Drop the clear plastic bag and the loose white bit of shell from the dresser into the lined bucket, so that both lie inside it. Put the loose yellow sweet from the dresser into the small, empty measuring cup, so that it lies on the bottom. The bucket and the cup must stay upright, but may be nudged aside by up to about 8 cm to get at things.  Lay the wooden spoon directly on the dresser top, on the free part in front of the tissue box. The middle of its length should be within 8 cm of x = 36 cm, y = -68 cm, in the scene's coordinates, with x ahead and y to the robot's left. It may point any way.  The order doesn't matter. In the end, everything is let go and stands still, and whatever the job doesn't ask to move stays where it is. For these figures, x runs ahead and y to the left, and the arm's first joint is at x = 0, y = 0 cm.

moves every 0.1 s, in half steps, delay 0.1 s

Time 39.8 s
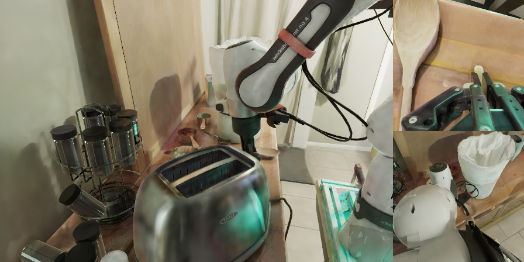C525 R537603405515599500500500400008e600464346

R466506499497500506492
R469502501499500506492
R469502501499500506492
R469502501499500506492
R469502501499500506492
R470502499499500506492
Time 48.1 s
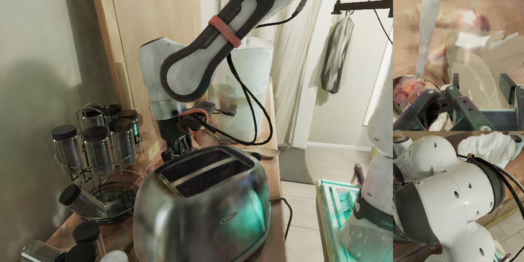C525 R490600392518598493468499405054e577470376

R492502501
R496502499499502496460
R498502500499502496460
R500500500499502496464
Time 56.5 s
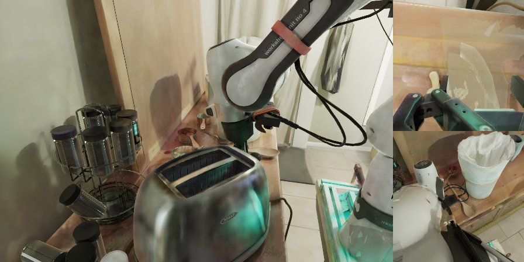C525 R533601391522597494486498401078e599464343

R491480503505504495500
R491478503505504495500
R493480505505502497500
R495486507
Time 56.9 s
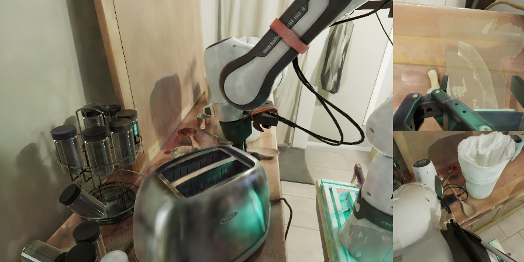C525 R532599390523597495484498401078e599464343

R499492506
R504496503
R504500501
hold
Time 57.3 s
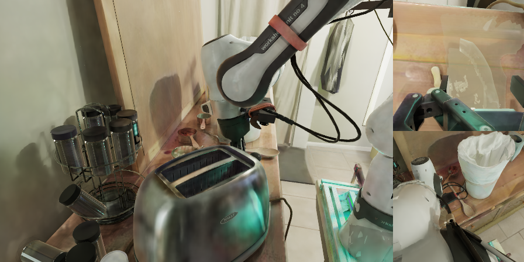C525 R531598391524597495484499401078e599464343

hold
hold
hold
hold
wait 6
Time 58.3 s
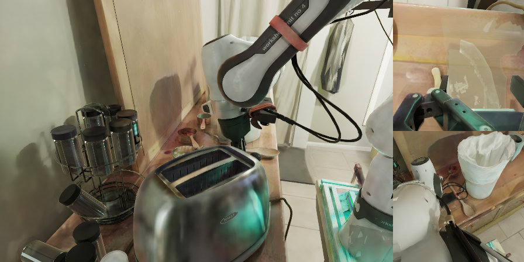C525 R532598391524597496484500401078e599464343

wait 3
R500506498498500489500
R502512498497500481500
R503516496494500473500
R495520493491502468500
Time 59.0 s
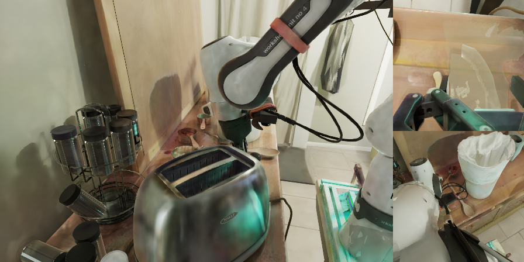C525 R534599391530595498485503401078e597464344

R487524494490504476500
R483526493488504484500
R485528494489504492500
R489522494491504494500
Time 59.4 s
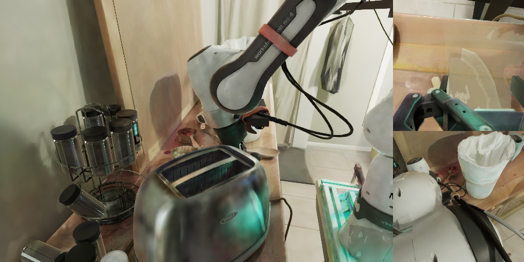C525 R534601391538592497486502401078e593464351

R488516496494504497500
R488512498
R486510500496502497460
R486508500498502500460
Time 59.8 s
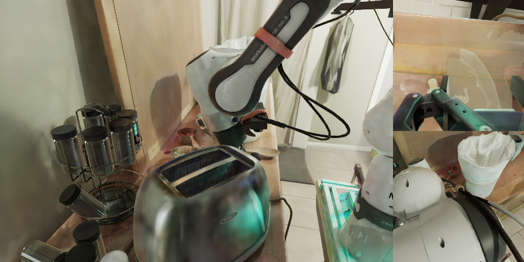C525 R535603390540592495485501401077e591464354

R486508500496502499460
R486506500496502499466
R486506500496502499476
R488510496496502499480
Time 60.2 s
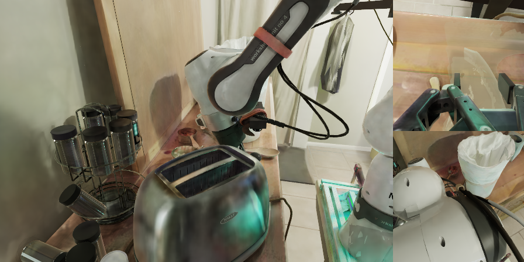C525 R534602391539592495485501401050e591464355

R493512495496502499482
R493512493496502499482
R493512493496502499482
R493512493
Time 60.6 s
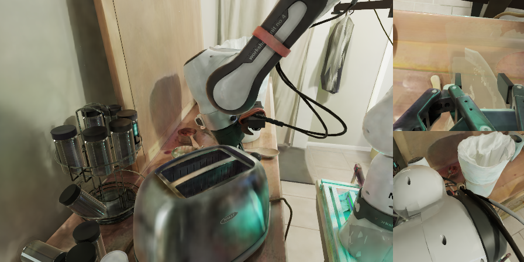C525 R534602391540592495485501401048e591464355

R493512493
R493512493
R495514493
R495514493
R495514493
R495514493
R495514493
R495514493
R495514493
R495514493
R495514493
R495514493
R495514493
R495514493
R495514493
R495514493
R495514493498502500518
R495514493498502500519
R495514491498502500518
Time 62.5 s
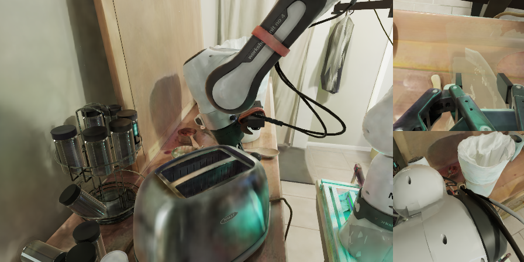C525 R534602391540592494485500401052e591464356

R495512495498502500510
R494508499
R495502503
R495496503
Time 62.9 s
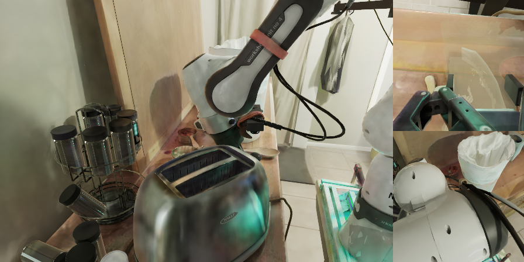C525 R533604390540591493484499401066e589464358

R497494504
R500494502
R502496502
R504496501
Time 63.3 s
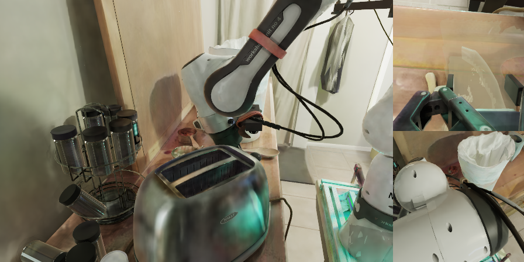C525 R532604390540591493484499401066e589464359

R504498501
R502496500492498501500
R498494500483496503500
R496492499473496504500
R494490497467496505500
R495492493469496503500
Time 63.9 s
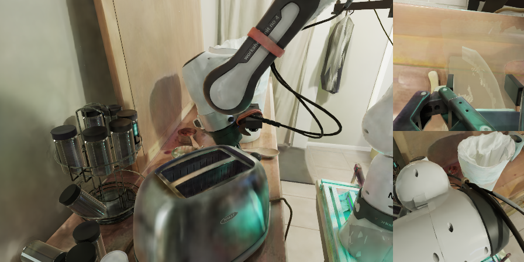C525 R532603391539592489486494401066e589465360

R495496491477498502500
R496498485482498501500
R497498483486498500500
R499498484488498500500
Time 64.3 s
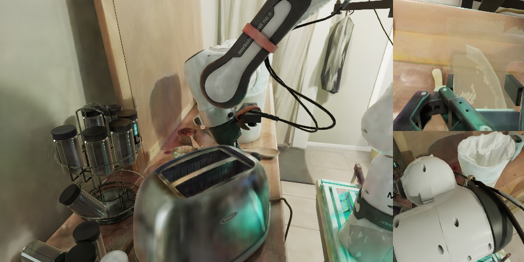C525 R532603392538591485486489402066e589465362

R498498486488500500500
R498498488490500500500
R499498494494500501500
R499500496
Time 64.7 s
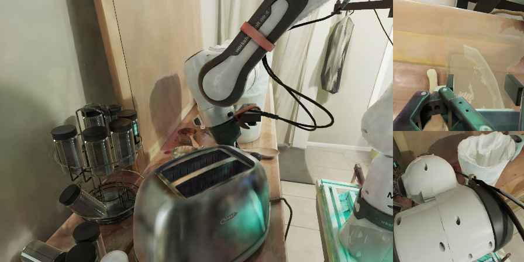C525 R532603390538590481487485402066e589465362

hold
hold
hold
hold
hold
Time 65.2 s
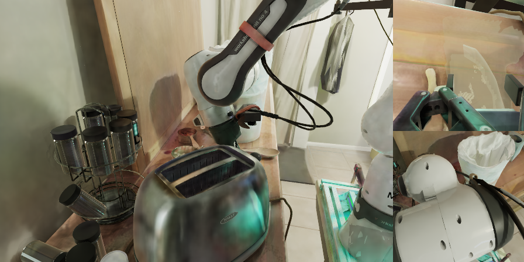C525 R532603390538590480487483402066e588465363

hold
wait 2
R500502502
R498504502
R498504502500500500465
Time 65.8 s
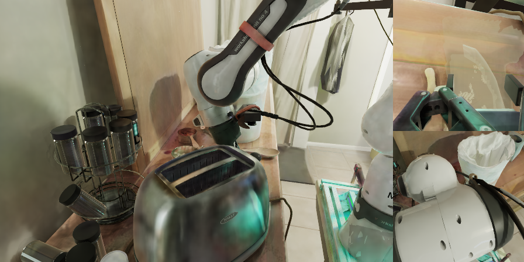C525 R532603390538590480487483402066e588465363

R498504502500500498465
R498504502500500500468
R500504500500500498479
R500506500500500498482
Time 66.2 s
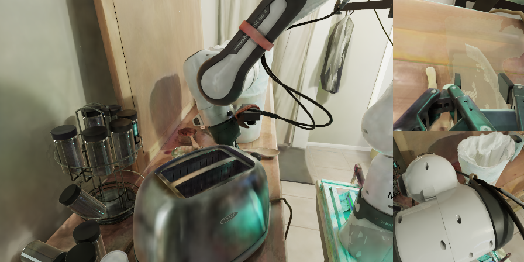C525 R531603390538590480487483402050e588465363

R500506500500500498482
R500506500500500498482
R500506500
R500506500
R500506500
R500506500
R501494504508500499490
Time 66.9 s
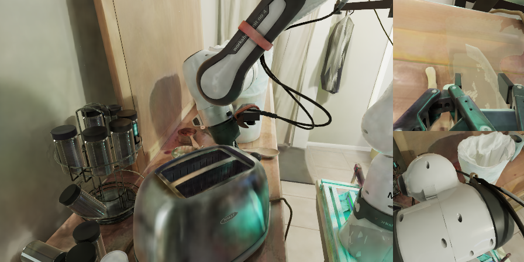C525 R531603390538590479487483402049e588465363

R502482511512500498490
R503472519523500498490
R506460529529500496490
R509456544535500497490
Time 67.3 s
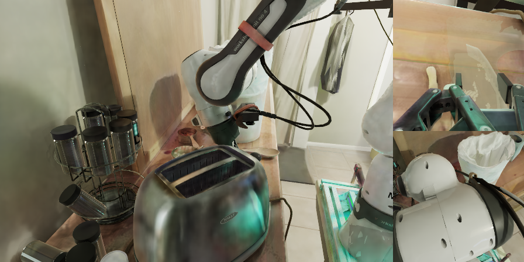C525 R531602391539590482486487402047e588465363

R514452553537500498490
R519458562531498497486
R522466564525498498489
R525474563518500499491
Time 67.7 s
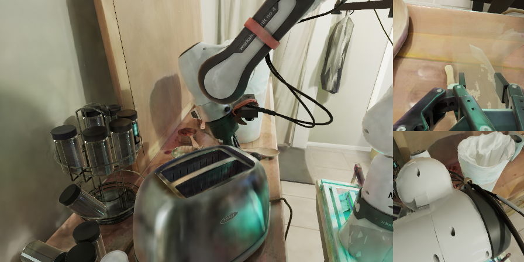C525 R531598397540591494487499401039e590464359

R525478563514502498493
R521482558512502500495
R517486545510500500500
R516488539510500500500
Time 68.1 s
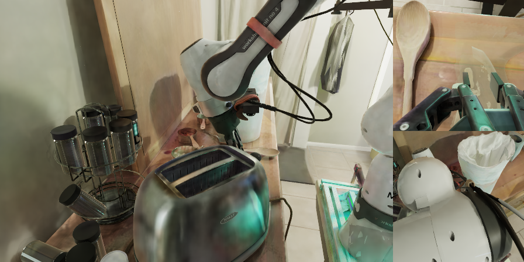C525 R533597403541591498487504401031e590464358

R511488534510500502500
R509488534508500501500
R507488533508500501500
R507488535508500501500
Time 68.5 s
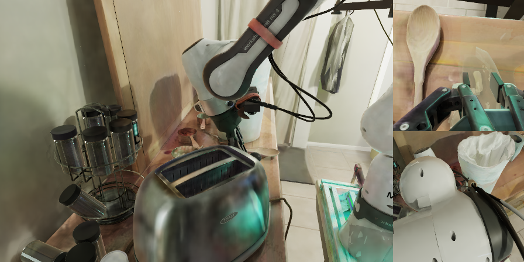C525 R534596406542591500487506401031e591464359

R505488535508500501500
R502488529508500503500
R501490522506500503500
R499490518
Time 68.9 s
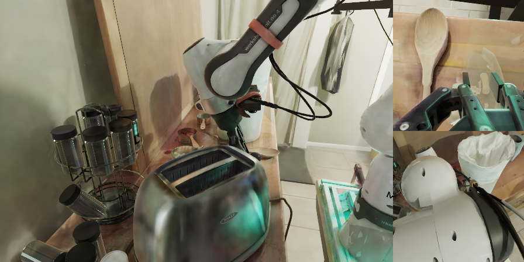C525 R535596408543590502487508401031e591464359

R499490518
R499490518
R499490518
R498492516
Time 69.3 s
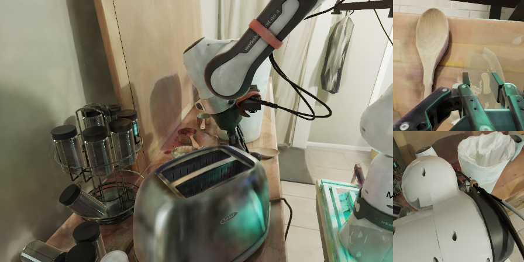C525 R535596409543590502487508401031e591464359

R498492510
R501494504
R502494500
R502496498
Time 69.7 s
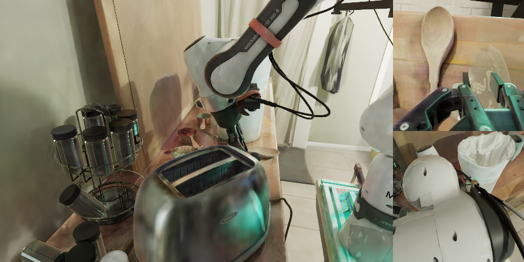C525 R535595411541591503486509401031e591464359

R502498498
R505500497
R505502497
R507502497
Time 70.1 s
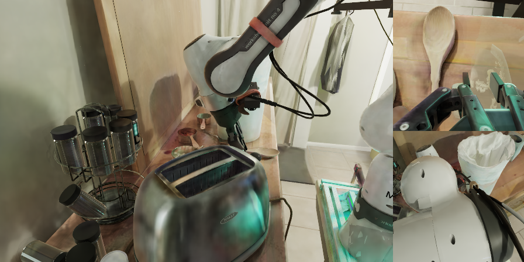C525 R535595411541591504487510401031e591464358

R504502499
hold
hold
hold
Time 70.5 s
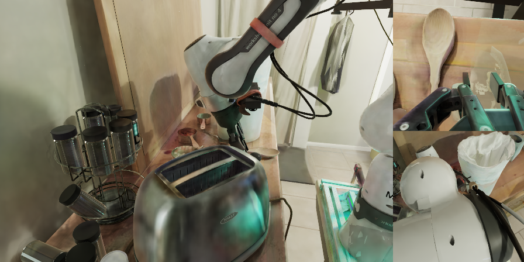C525 R535595411542591504487510401031e591464358

hold
R493506491498510514540
R489510480498520526540
R488514472498530536540
R491512468498534540540
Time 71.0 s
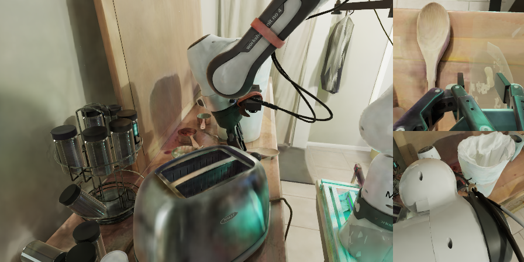C525 R533596410535594501481508402048e592464356

R493510468499536542532
R493510467499536544523
R496504473499526530514
R499500480501514518505
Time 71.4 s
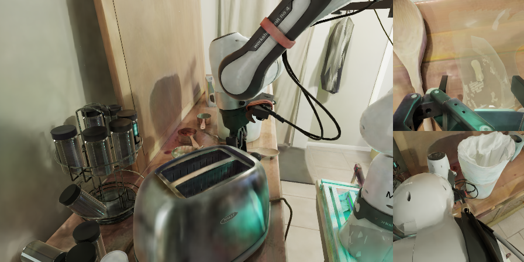C525 R532599406515599496463502407082e596464348

R498518486500508510500
R494540487497504506500
R494542487495504505500
R490542484493504503500
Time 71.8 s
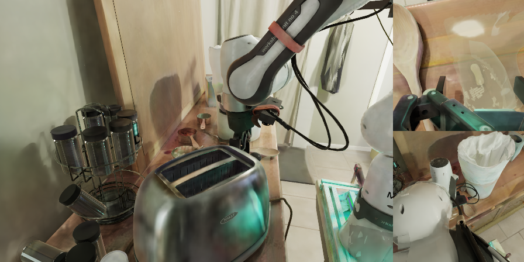C525 R533601406510599498460503408085e598464344

R486538486494504501500
R486528488494504501500
R485522490494504499500
R490516500496500499500
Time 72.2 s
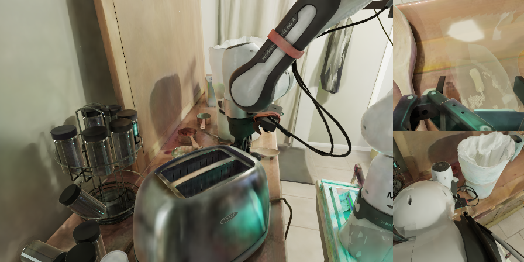C525 R533605405509600497460501408085e596464347

R492512511496496499500
R495510519496492499495
R496508524496490499495
R495508519494492499500
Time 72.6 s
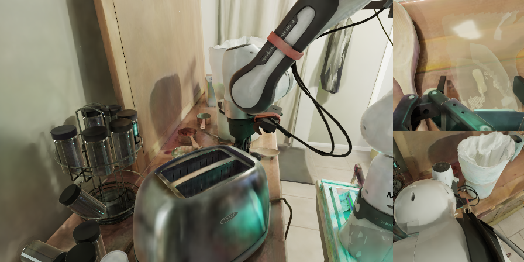C525 R533606407509600499463502407080e596464349

R493508519494492499500
R491506519494492499500
R491506521494492501500
R489506517494494501500
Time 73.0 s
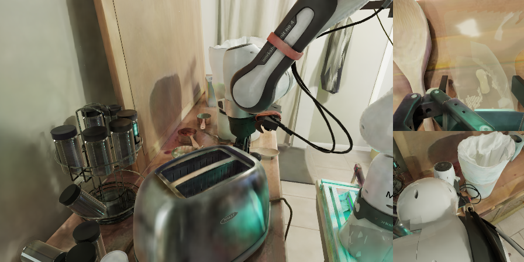C525 R534606409510600499467503406080e595464350

R488508510492496501500
R487508506492498499500
R486508498494500499500
R483508491494500499500
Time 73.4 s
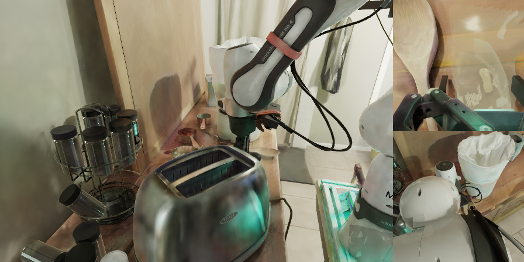C525 R534606410509600499469502405080e595464351

R485506492494502499500
R485506492494502499500
R485506492494502499500
R485506492494502499500
R485506492494502499500
R485506492494502499500
R489504492
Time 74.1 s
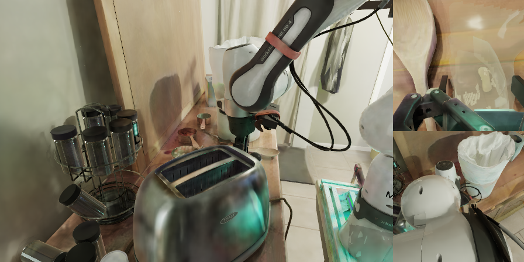C525 R533606410509600498470501405080e595464352

R495502495
R500500498
hold
R504500499
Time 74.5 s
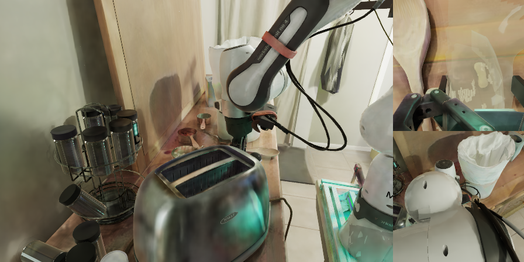C525 R532607409509599496469499405080e594464354

R504500499
R504500499
R504500499
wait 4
R504474499499502496500
R504450499497504493500
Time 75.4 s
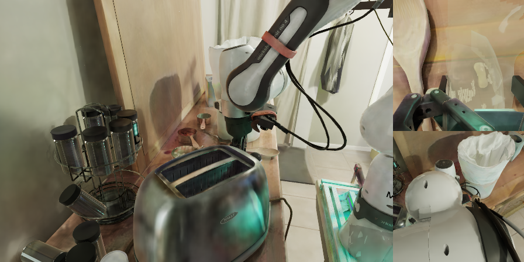C525 R532607409510599496468499405080e594464354

R500440486497506491500
R494434473499508492500
R489450454501508492500
R489466440501508494500
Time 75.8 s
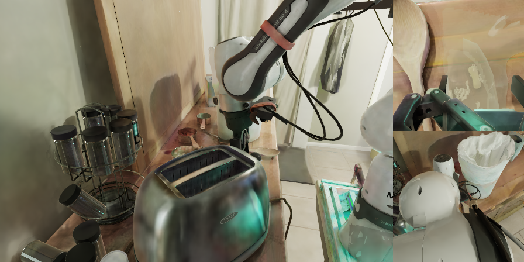C525 R534600406517598492465499406080e596464350

R489486442500508498500
R490500450500506500500
R493508468
R497512483
